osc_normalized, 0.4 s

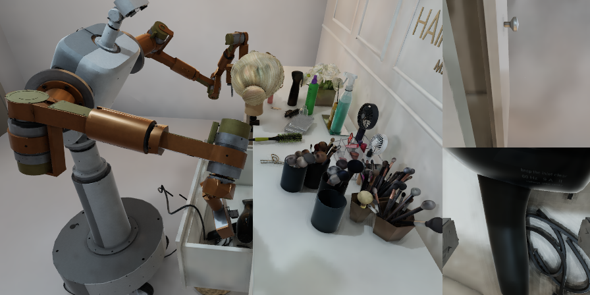R 416 -163 -192, 24 31 -92, 30 -93 -23, 65. L 427 464 68, -1 1 -100, -100 1 1, 84. Camera 459 -862 643, -8 82 -56, 99 10 0

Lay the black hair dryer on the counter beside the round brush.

[0.071, 0.097, -0.251, 0.005, 0.003, -0.002, -0.56, 0.000, 0.000, 0.000, 0.000, 0.000, 0.000, -1.00]
